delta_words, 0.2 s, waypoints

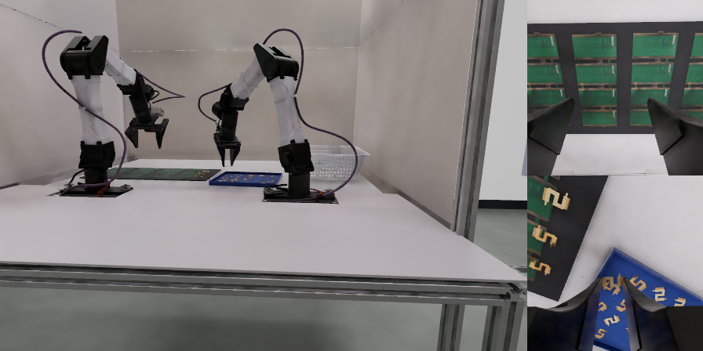R -141 172 1201, -17 91 38, 93 2 36, 27. L -463 107 1264, 5 86 51, 99 0 -10, 94. Camera 226, 0 18 98, 100 0 0

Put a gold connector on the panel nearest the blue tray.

R left 27 up 10 away 42 tipaway 4 cw 11 close 7 L right 0 tipaway 0 open 1
